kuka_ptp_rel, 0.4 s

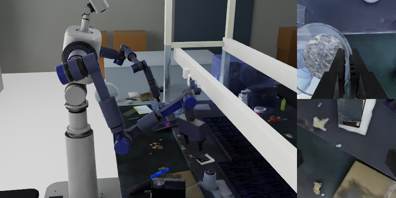R joints -60 84 100 -105 11 115 -35, 530 -358 99, 18 10 -98, 51 -86 1, 82. L joints 12 52 3 -114 -44 85 -79, 467 333 86, 35 13 -93, 1 -99 -13, 4. Camera 122 -1766 869, 12 93 -34, 99 -13 0

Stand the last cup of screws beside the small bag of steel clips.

R: GRIP(81.6)
L: PTP_REL {A1 -8.70, A2 1.96, A3 9.10, A4 14.42, A5 -8.08, A6 -13.30, A7 6.94}
L: GRIP(0.0)
